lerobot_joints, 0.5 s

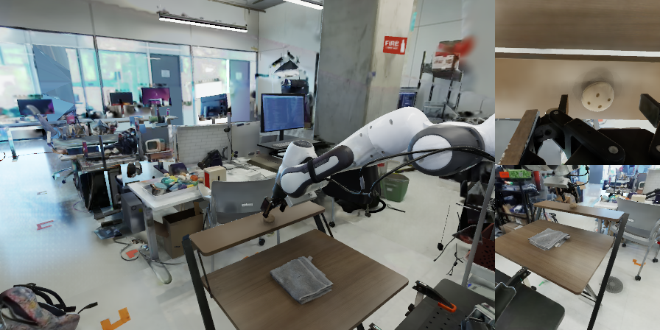R joints 2 61 1 -66 -3 149 2, 857 49 176, 38 2 -93, -5 100 1, 88. Camera 96 694 676, 79 -54 -28, -56 -83 0
{"j1.pos": 2.3, "j2.pos": 60.5, "j3.pos": 1.1, "j4.pos": -65.6, "j5.pos": -2.6, "j6.pos": 149.1, "j7.pos": 1.5, "grip.pos": 100}

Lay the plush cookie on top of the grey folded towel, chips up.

{"j1.pos": 2.4, "j2.pos": 70.2, "j3.pos": 1.1, "j4.pos": -51.6, "j5.pos": -2.5, "j6.pos": 145.7, "j7.pos": 1.2, "grip.pos": 99}
